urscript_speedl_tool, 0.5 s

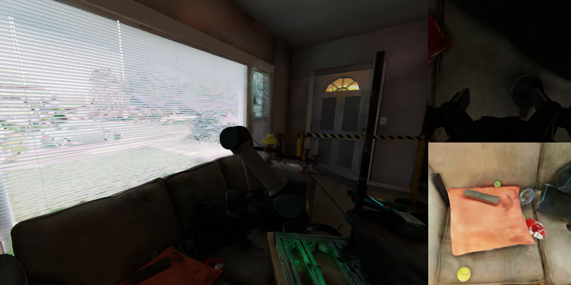R 117 756 973, 6 99 11, 47 -13 87, 85. Camera 905, 0 17 99, 100 1 0

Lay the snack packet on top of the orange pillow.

speedl(in_tool([0.102, -0.185, 0.075, 0.07, 0.02, -0.10]), a=5)
rq_move(0)
